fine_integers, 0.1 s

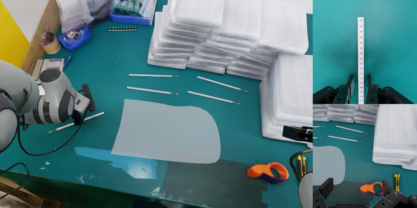R 352 -391 402, 50 -1 -87, 3 -100 3, 88. L 454 368 14, 0 0 -100, -85 -53 0, 26. Camera 73 -45 954, 48 7 -87, 15 -99 0
35187,-39139,40232,30170,518,8022,8816,45423,36814,1367,27430,-15300,-58,2573

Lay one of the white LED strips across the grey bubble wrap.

35186,-39139,40232,30170,518,8022,8817,45425,36787,1570,27435,-15280,-50,5
